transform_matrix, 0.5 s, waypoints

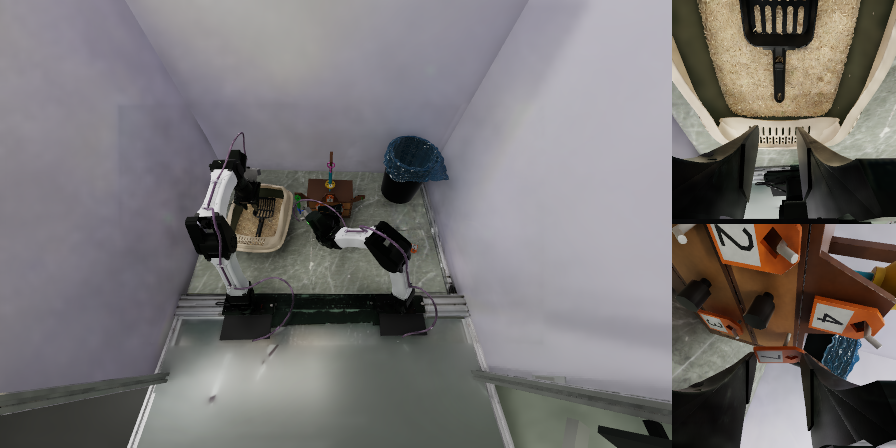R 395 -56 129, 93 -19 -31, 31 -2 95, 46. L 375 320 174, 22 -2 -98, -9 -100 0, 36. Camera -164 2 957, 50 -5 -86, -2 -100 4
right matrix: 0.184 0.310 0.933 0.395 0.982 -0.020 -0.187 -0.056 -0.039 0.950 -0.308 0.129; gripper: 0.046
left matrix: 0.972 -0.092 0.217 0.375 -0.089 -0.996 -0.025 0.320 0.218 0.005 -0.976 0.174; gripper: 0.036

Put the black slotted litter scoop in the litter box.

right matrix: 0.175 0.318 0.932 0.397 0.983 -0.013 -0.181 -0.053 -0.045 0.948 -0.315 0.125; gripper: 0.035
left matrix: 0.972 -0.092 0.217 0.375 -0.089 -0.996 -0.025 0.320 0.218 0.004 -0.976 0.175
